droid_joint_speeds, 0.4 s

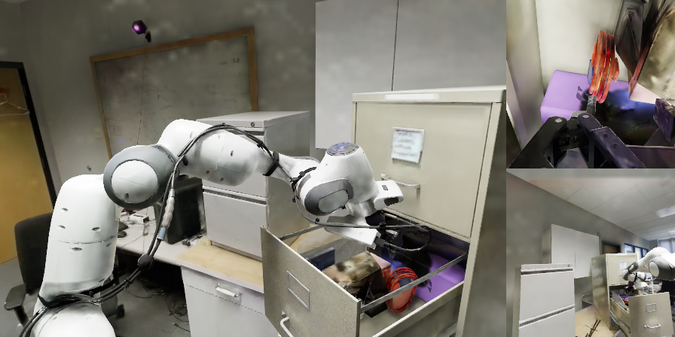R joints -13 16 -28 -101 18 142 -28, 589 -449 355, 40 -23 -89, 38 92 -7, 61. Camera -168 -547 789, 80 54 -26, 54 -84 -5

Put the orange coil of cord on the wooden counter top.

[-0.05, 0.10, 0.01, 0.06, 0.11, 0.00, 0.01, 0.31]
